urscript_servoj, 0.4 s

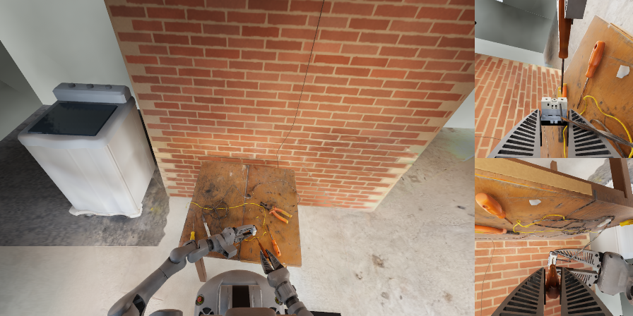R joints -131 -24 -3 -142 -167 1 0, 376 -113 145, 91 36 -23, -35 93 7, 23. L joints 59 52 39 -108 35 -21 -13, 506 -51 133, 47 -84 -29, -31 16 -94, 39. Camera -93 46 1293, 70 -2 -71, -1 -100 2
servoj([-2.2910, -0.4205, -0.0485, -2.4709, -2.9093, 0.0200, -0.0086]) # right
rq_move(207) # right
servoj([1.0383, 0.9049, 0.6763, -1.8850, 0.6161, -0.3586, -0.2203]) # left
rq_move(171) # left

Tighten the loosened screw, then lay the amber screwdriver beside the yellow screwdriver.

rq_move(228) # right
servoj([1.0363, 0.9021, 0.6791, -1.8860, 0.6182, -0.3608, -0.2185]) # left
rq_move(194) # left
